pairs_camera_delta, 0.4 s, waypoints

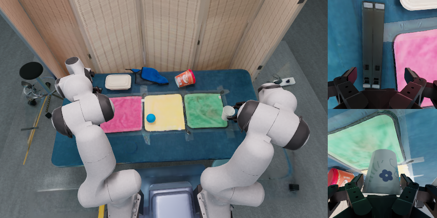R 411 25 1244, -74 11 66, -31 82 -48, 67. L -483 -88 1326, -1 51 86, 100 7 -3, 85. Camera 1228, 0 -50 -86

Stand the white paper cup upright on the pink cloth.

R: position x=-165 y=-25 z=+15 rotation rx=-0.2 ry=-2.2 rz=-5.3 | L: position x=+0 y=+0 z=+0 rotation rx=-0.1 ry=+0.0 rz=+0.0
